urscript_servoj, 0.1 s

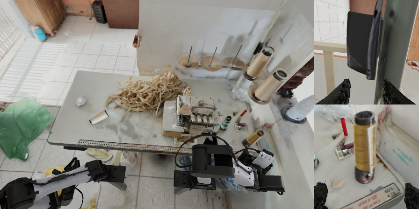R joints -94 73 28 -5 -61 -45, 126 -501 114, 84 -38 -37, -42 -91 -2, 81. L joints 125 142 46 -57 60 66, 55 410 -42, 97 13 -20, 20 4 98, 37. Camera -138 -25 926, 53 1 -85, 7 -100 3
servoj([-1.6462, 1.2756, 0.4903, -0.0883, -1.0672, -0.7904]) # right
rq_move(36) # right
servoj([2.1790, 2.4871, 0.7942, -0.9901, 1.0558, 1.1469]) # left
rq_move(155) # left

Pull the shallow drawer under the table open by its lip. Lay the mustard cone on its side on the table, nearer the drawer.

servoj([-1.6340, 1.2838, 0.4842, -0.0567, -1.0531, -0.7695]) # right
rq_move(37) # right
servoj([2.1664, 2.4824, 0.7938, -0.9718, 1.0633, 1.1274]) # left
rq_move(157) # left
